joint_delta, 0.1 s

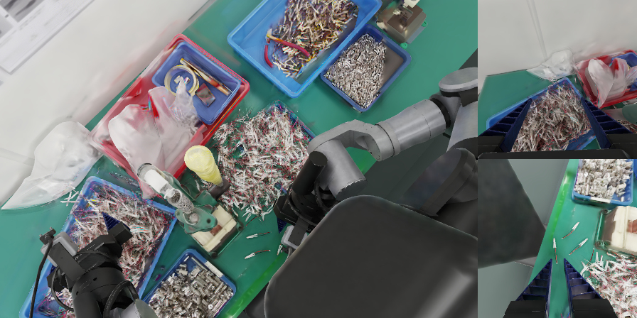R joints -14 -57 54 -134 -53 61 -134, 112 -69 48, -16 54 -82, 96 28 0, 25. L joints -7 10 6 -138 14 85 93, 431 220 216, 78 -12 -61, -17 -99 -2, 103. Camera 197 8 1007, 13 -14 -98, -74 -67 0

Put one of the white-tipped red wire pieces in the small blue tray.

R499508509503502505498499
